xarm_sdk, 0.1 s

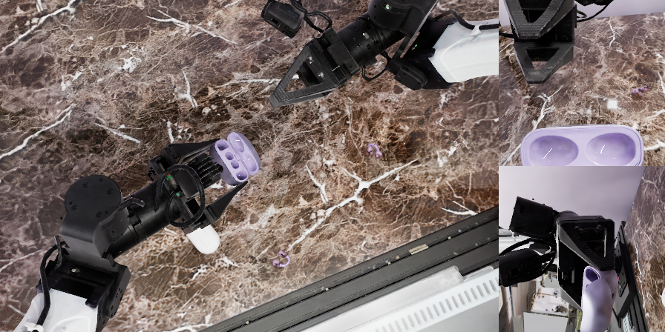R 300 -25 175, -22 98 -1, 18 3 -98, 37. L 244 77 152, 21 -94 -26, -98 -18 -13, 64. Camera 124 88 753, 17 -7 -98, -38 -93 0
right.set_servo_cartesian([299.8, -25.0, 175.1, -90.3, -10.4, 12.8])
right.set_gripper_position(332)
left.set_servo_cartesian([244.3, 76.8, 151.7, -153.9, -73.1, -104.8])
left.set_gripper_position(577)

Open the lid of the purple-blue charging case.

right.set_servo_cartesian([292.0, -40.3, 149.6, -97.8, -7.2, 9.5])
right.set_gripper_position(249)
left.set_servo_cartesian([230.0, 79.2, 118.6, -168.6, -67.2, -92.0])
left.set_gripper_position(535)
